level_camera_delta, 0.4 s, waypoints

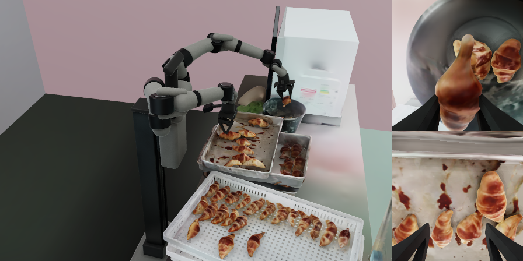R 138 979 1453, 1 100 -2, 26 2 96, 59. L 477 1036 1812, 23 95 -21, -92 28 28, 36. Base. Camera 1318, 0 56 83, 100 0 0

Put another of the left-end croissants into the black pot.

R512512543502482502501 L515555493498496502499 B500500500
